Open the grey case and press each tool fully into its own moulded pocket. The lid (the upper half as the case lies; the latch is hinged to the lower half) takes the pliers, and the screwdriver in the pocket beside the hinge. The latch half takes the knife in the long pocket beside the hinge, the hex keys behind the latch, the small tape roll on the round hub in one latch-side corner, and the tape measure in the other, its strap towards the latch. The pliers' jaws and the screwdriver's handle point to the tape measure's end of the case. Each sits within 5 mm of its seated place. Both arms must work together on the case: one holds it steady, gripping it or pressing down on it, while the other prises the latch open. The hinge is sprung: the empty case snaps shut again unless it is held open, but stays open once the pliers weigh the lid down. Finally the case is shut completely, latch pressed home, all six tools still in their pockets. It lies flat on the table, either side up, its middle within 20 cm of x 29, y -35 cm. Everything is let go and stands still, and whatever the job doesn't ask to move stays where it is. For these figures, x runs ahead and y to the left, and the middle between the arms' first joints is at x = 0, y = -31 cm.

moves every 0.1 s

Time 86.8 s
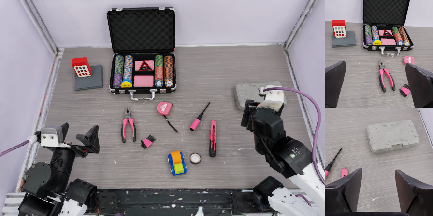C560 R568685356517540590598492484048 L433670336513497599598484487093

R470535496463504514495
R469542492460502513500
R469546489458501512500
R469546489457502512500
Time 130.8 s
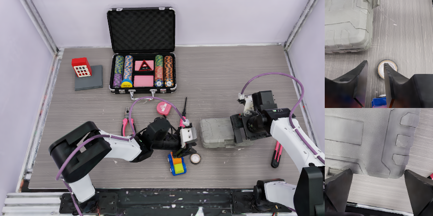C560 R570727349489595530597504523079 L524727337593537506507498400026

R496476502480498500490
R496476502479498500490
R496476502479498500490
R496476502479498500490
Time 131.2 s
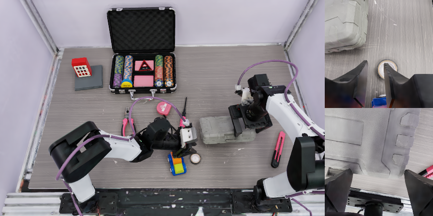C560 R570724353490599511597507523079 L524727337593537506507498400026

R497476502479498500490
R497477501480499500490
R497478499482499500490
R497479497484499501490
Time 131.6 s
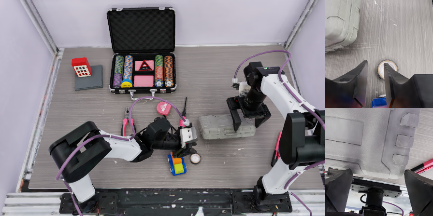C560 R569721357491599495597510522079 L524727337593537506507498400026

R498481494488499501490
R498482494489499501490
R498481495489499501490
R497480497487499501490
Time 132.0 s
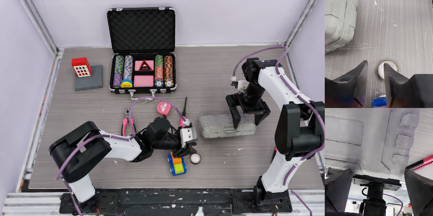C560 R569720359492599486597511521079 L524727337593537506507498400026

R497480498487499501490
R498482495490499501490
R498483492493500501490
R498484490495500501490
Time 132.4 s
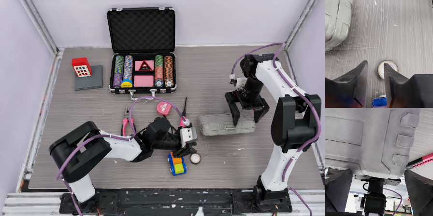C560 R569719360492598480597512520079 L524727337593537506507498400026

R498484490496500501490
R498484491496500501490
R498484491496500501490
R498485492496500501490
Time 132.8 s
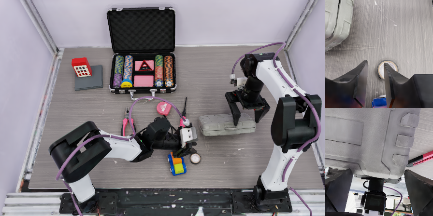C560 R569717360492598480597512520079 L524727337593537506507498400026

R498489492497500501490
R498493492497500501490
R498496493
R498497496
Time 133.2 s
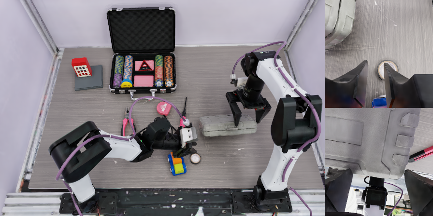C560 R569715358492597476597513520079 L524727337593537506507498400026

R498498499
hold
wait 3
R500502498506499501490
R500505494510499501490
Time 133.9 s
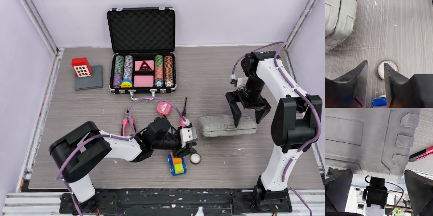C560 R569715358491597477597513520079 L524727337593537506507498400026

R501509489517500502490
R501512485522499502490
R501517489527500502490
R501520494529499502490
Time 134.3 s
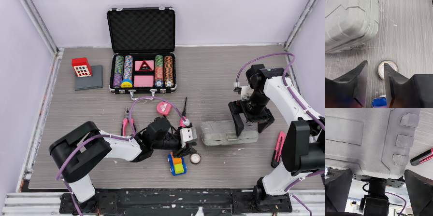C560 R569717348490599493597512522079 L524727337593537506507498400026

R500523501531500502490
R500525506532500502490
R500525510532500502490
R500524513533500502490
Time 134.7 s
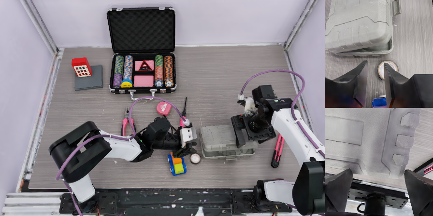C560 R570723341487598518597508524079 L524727337593537506507498400026

R499523517533500503490
R499523518533500502490
R499520519530500502490
R499517519528500502490
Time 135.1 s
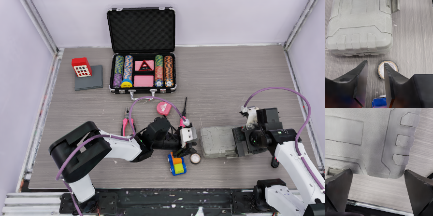C560 R570730339485589542597504526079 L524727337593537506507498400026

R499511520520501501490
R499506520514500501490
R499497522504500500490 L503503500
R499491524499501500490 L505506500500500501500
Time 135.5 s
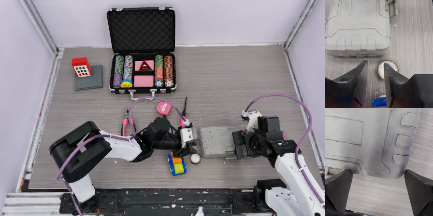C560 R570732340485586549596502527079 L525727337593537506507498400026

R498486523494500499490 L508508500500500502500
R498483522491500499490 L509507501500500502500
R499485518491500499490 L509506501501499502500
R500487516492501499490 L506506501500499503500
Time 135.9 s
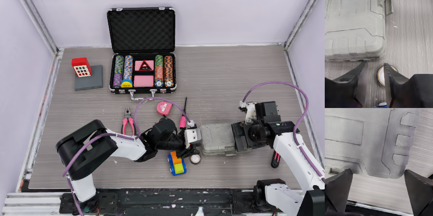C560 R570728343486592536596505526079 L528729337592538506507498400026

R499489516494501499490 L504507500500499503500
R499491515494501499490 L503508501500499503500
R499491515494501499490 L503509501499499504500
R500491516494501499490 L502510500499500504500
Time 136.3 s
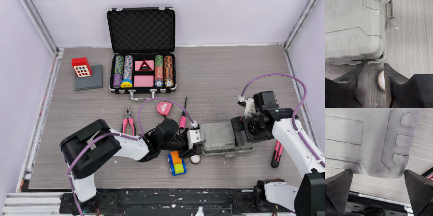C560 R570725345486596526596507526079 L530730337592540506507499400026

R500494515496501499490 L501508499499500503500
R500497513 L499507499
R500500511 L498506499
R500501511 L498505499
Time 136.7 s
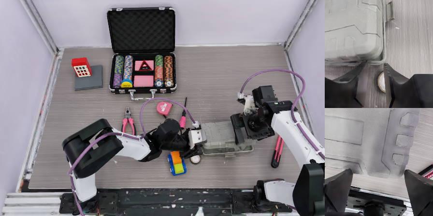C560 R570724345487597522596507525079 L530731337591541506507499400026

R500501512503501500490 L498504499
R500501512503500500490 L498504499
R500501512503501500490 L498504499
R500501511503500500490 L498503499
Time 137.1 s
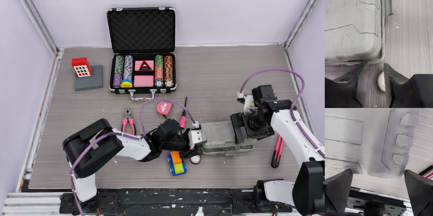C560 R570724346487597521596508525079 L530732337591541506507498400026

R500500509503500500490 L499502499
R500499507503500500490
R500498506503500500490
R500498504
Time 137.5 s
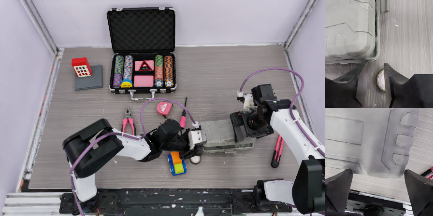C560 R569724348487596523596507525079 L530732337591542506507498400026

R500498502
hold
hold
hold
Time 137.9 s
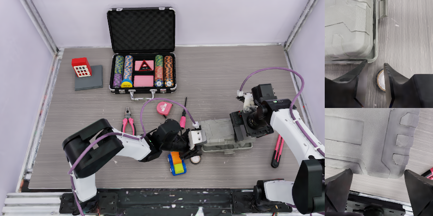C560 R569724348487596524596507525079 L530732337591542506507498400026

hold
R500496502496500499490 L502500501
R500492504491500499490 L505500501
R500491505488500499490 L509501501500500501500
R501495501486500498490 L512502501500500502500
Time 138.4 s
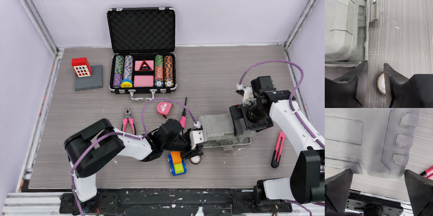C560 R569721353487597521596508525079 L532732337591542506507499400026

R501498493483500498490 L512505501500500503500
R501497491480500498490 L511509502499499504500
R501494493477500498490 L510512502499499505500
R501492495475500498490 L509513502499499505500
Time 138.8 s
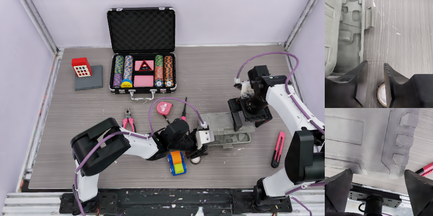C560 R568718357488599509597510524079 L536734338589545506507499400026

R501492493475500498490 L509511501499499505500
R502493489475500498490 L508509501499499504500
R502494484477500498490 L506508501499499503500
R502496479480500498490 L503506501
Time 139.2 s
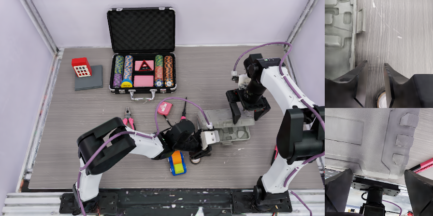C560 R568716362489599495597512523079 L539736338588547506507499400026

R502496479481500498490 L502506501499499503500
R502495481481500498490 L504505501499500503500
R502495483481500498490 L505504501499500503500
R502497483481500498490 L504505500499500503500
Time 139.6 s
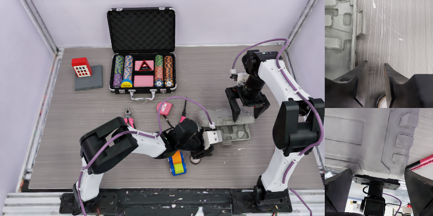C560 R568716364490599488597513522079 L540737338587549506507499400026

R502496482482500498490 L502506500499500504500
R502496479483500498490 L500505500500500503500
R502496478486500498490 L500504500
R503497476487500499490 L499503500
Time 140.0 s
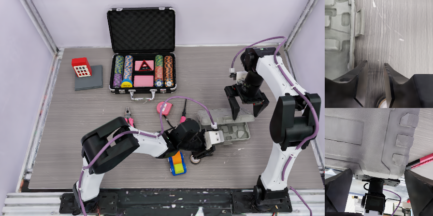C560 R568715365490598483597513521079 L541738338586551505507499400026

R503497476488500499490 L499503500
R502498477488500499490 L499502500499500501474
R502498478489500499490 L499502500499499501474
R502498479489500499490 L499502500499499500485
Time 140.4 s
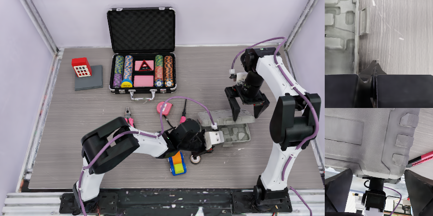C560 R568715363490598481597514521079 L541738338585552505507499400000

R502499482491500499490
R502500486492500499490
R501501490495500499490
R501501494497500499490
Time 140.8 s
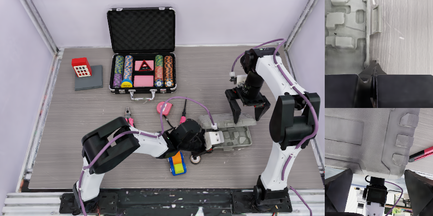C560 R568714360491597476597514520079 L541738338585552505507499400000

R501501495
R501501495
R501501495
R501501496
R500500497
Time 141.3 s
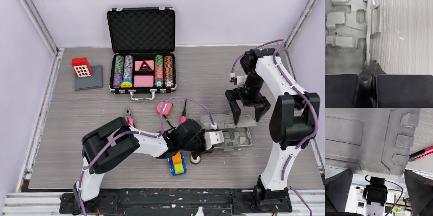C560 R568715360492596474597514519079 L541738338585552505508498400000

R500500498
hold
hold
hold
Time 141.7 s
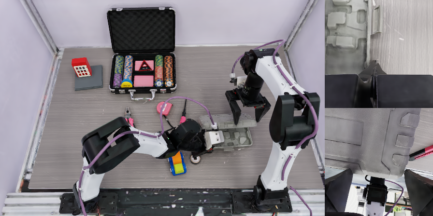C560 R569715359492596474597513519079 L541738338586551506508498400000

R500497499
R500495499
R500493499 L499499497
R500490499 L498498494
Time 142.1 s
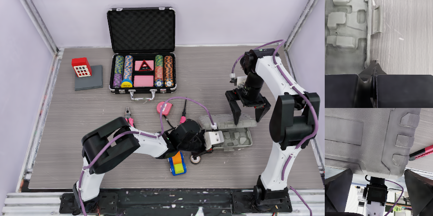C560 R569715359492596474597513519079 L541738338586551505508498400000

R500491500 L496493493
R499491502 L494487494501500499500
R499492504 L492481498501500497532
R499493506503499501490 L492476501502500496532
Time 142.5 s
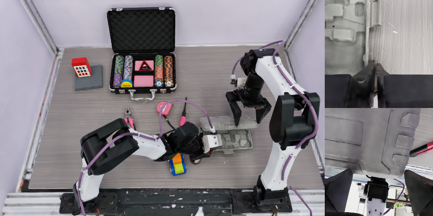C560 R569714358492596472597513518079 L538739334585552503506496400018

R500494507503499501490 L494474503502499495527
R500493504 L496475506503499495500
R500494504 L496479510502498495500
R499497504 L496483512502499496500
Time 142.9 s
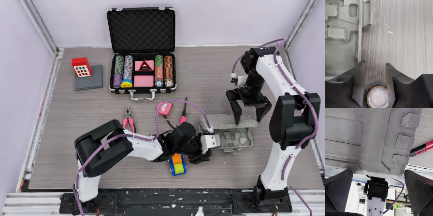C560 R569712358492596472597513519079 L537736334586550504506497400032

R499500504 L495485515502499496500
R499501503 L496486513502499496500
R500501502 L497486511502499496500
L498485510503499496500
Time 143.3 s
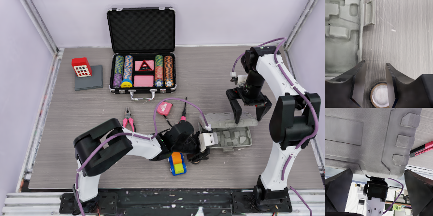C560 R569712359492596473597513519079 L536736335587550503506496400032

L499485509503499497500
L499485510503499497500
L499485510503499497500
L499486509503499497500
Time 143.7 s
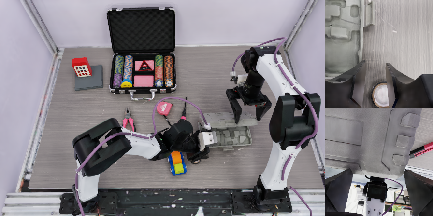C560 R569712360492596474597513520079 L536735336587548504506496400032

L500489507502499498500
R500500497 L500495504
R499499497 L500500502
L501503497
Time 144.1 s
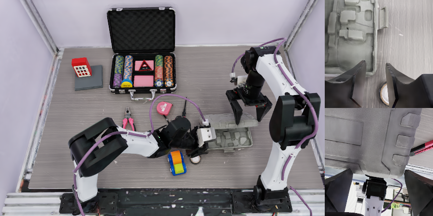C560 R569712358492596471597514521079 L536732339588546507508499400032

R498502504 L502503495
R499502505503502500490 L501503496
R499502505503502500490 L501503496
R499502505503502500490 L501503496
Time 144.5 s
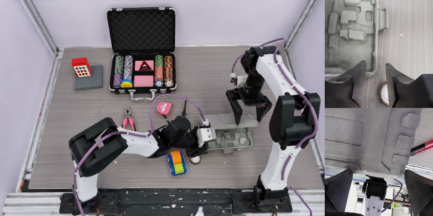C560 R569712358492596472597514520079 L536732339588546507508499400032

R499502504 L501503496
R499501503 L501503496
L501503496
L501503497
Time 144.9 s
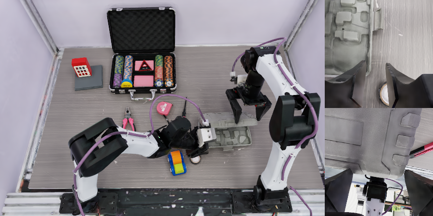C560 R569712359492596474597514520079 L536732339588546507508499400032

L501503497
L500503499
R500499498 L500503499
R500499498 L500502500
R500499498 L500502499
L500502500
L500502500
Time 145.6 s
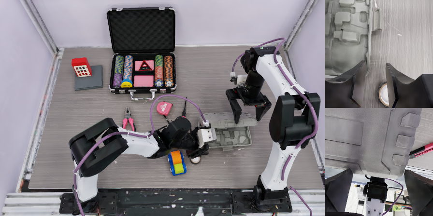C560 R569713359492596473597514519079 L536732338588547506508499400032

hold
hold
hold
hold
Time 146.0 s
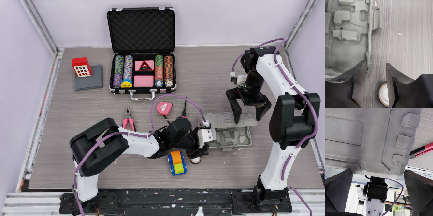C560 R569713359492596473597514519079 L536733338588547506508499400032

hold
hold
hold
hold
hold
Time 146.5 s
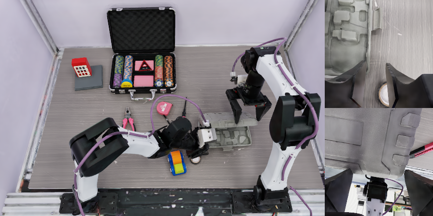C560 R569712359492596474597514519079 L536733338588547506508498400032

hold
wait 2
L499501506500501500494
L499502513500502500494
L499502513
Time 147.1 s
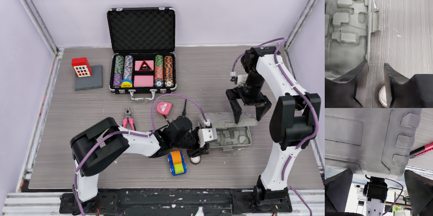C560 R569712359492596474597514519079 L537732339588547505507497400027

L497503510
L498507505
L501510502502502502500
L504514503502502503500
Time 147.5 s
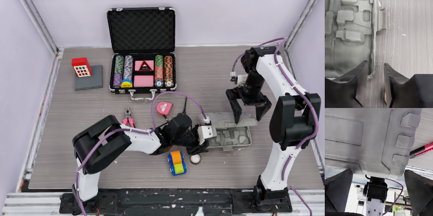C560 R569712359492596474597513519079 L537734341588548504507496400027

L507513503502501503500
L509511503502501503500
R498499498 L510509502502501504500
R496499496497500503490 L509507501503501503500
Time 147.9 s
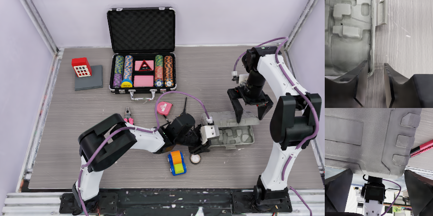C560 R571713360495597476598510519079 L539736342587549504506496400026

R494499496497500504490 L506507500503501503500
R491499496497499504490 L504507499503501503500
R491498495497499504490 L501506500503500503500
R496499497 L499504503503499502500
